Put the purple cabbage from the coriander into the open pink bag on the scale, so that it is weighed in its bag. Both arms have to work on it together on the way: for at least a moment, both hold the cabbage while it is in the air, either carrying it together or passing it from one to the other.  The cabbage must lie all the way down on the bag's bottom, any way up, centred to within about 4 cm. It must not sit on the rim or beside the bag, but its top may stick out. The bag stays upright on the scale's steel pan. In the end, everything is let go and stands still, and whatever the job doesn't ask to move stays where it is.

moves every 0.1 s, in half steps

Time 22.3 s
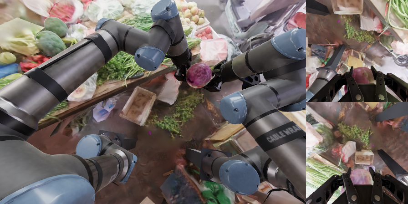C573 R554640317466593515459499409059 L535639326538591483540500592058

R540500481 L548502478
R540500481 L549502476
R540502481 L551502476
R540502481 L551504476
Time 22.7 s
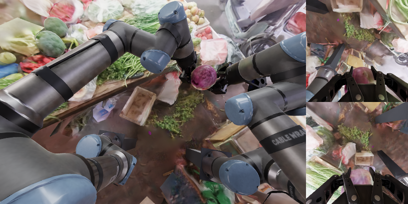C573 R559640315466593514459499409059 L540640324538591483541500591058

R540502481502502500500 L551504476
R540502481 L551504476
R540502481 L551502476
R540502481 L549502476
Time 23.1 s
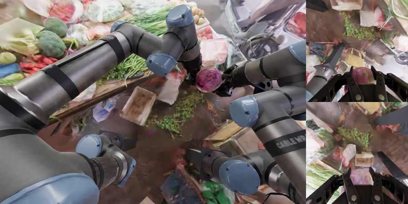C573 R564641312467593515458500409059 L545641321538591483541500591058

R540502481 L549502476498502500500
R540502481 L549504476
R540502481 L549504476
R540502481 L549504476
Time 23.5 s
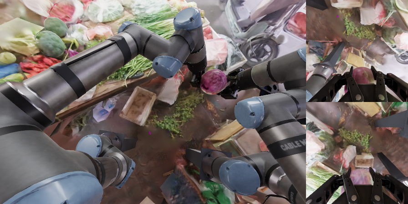C573 R569642310467593515458500409059 L551642319538591482542500591058

R540502481 L549504476500504498500
R540502479502502502500 L549504474
R540502479 L549504474
R538502480 L547504476
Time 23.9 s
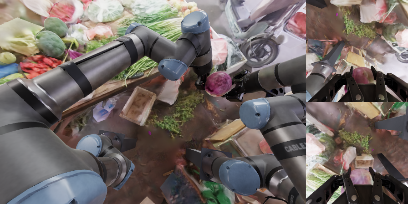C573 R575643307467593515457500410059 L556643316538591482543500591058

R538502480 L547504476
R538504480 L547504476
R538504478 L549504474
R540504479 L549504474
